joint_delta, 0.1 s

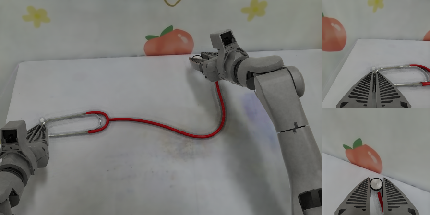R joints -51 -21 -9 -98 10 -60 21, 715 -180 48, 72 31 -62, 40 -92 0, 34. L joints 95 6 -7 -140 -9 60 0, 511 278 22, 82 1 -57, 1 -100 -1, 5. Camera 31 -21 828, 55 -4 -84, -7 -100 0

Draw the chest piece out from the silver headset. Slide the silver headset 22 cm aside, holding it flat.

R485512515477499483476466 L513511454510484483468495
